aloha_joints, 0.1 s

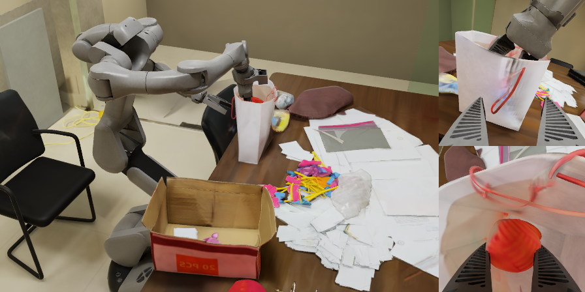R joints 23 11 -94 -71 170 -24 -62, 394 327 206, 10 35 -93, 35 -89 -30, 92. L joints 159 -18 -8 -166 -19 13 -16, 298 266 215, 93 2 -36, 14 -94 30, 119. Camera 902 -1456 1265, -29 77 -56, 94 35 0
[2.774, -0.313, -0.134, -2.894, -0.337, 0.221, -0.272, 0.99, 0.405, 0.193, -1.649, -1.236, 2.961, -0.416, -1.090, 0.77]

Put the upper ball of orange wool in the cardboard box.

[2.774, -0.313, -0.134, -2.894, -0.337, 0.221, -0.272, 0.99, 0.426, 0.145, -1.630, -1.305, 2.979, -0.377, -1.094, 0.46]
